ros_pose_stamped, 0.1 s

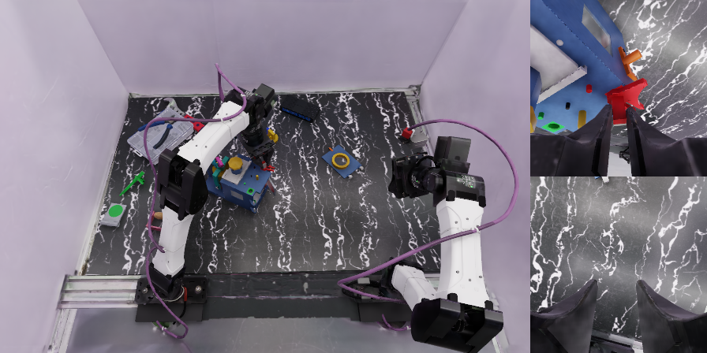R 228 -315 206, 62 17 -77, 26 -97 -1, 37. L 339 44 146, 7 -7 -99, 50 -86 10, 12. Camera -178 29 962, 50 1 -87, -1 -100 -1
right_pose: {position: {x: 0.2284, y: -0.3154, z: 0.2056}, orientation: {x: -0.932, y: -0.120, z: -0.338, w: 0.049}}
right_gripper: {position: 0.0367}
left_pose: {position: {x: 0.3392, y: 0.0444, z: 0.1461}, orientation: {x: 0.964, y: 0.259, z: 0.027, w: 0.045}}
left_gripper: {position: 0.0123}

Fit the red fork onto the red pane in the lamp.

right_pose: {position: {x: 0.2287, y: -0.3157, z: 0.2056}, orientation: {x: -0.932, y: -0.120, z: -0.338, w: 0.049}}
right_gripper: {position: 0.0374}
left_pose: {position: {x: 0.3392, y: 0.0444, z: 0.1461}, orientation: {x: 0.972, y: 0.228, z: 0.031, w: 0.043}}
left_gripper: {position: 0.0067}
